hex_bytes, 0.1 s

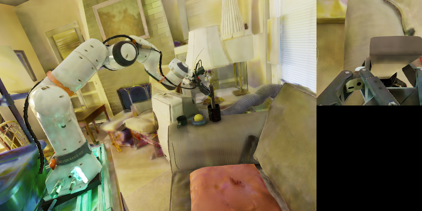R 275 368 1004, 62 77 -15, -22 -1 -98, 54. Camera 801, -8 33 94, 97 24 0

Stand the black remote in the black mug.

7E580281D800800800D92
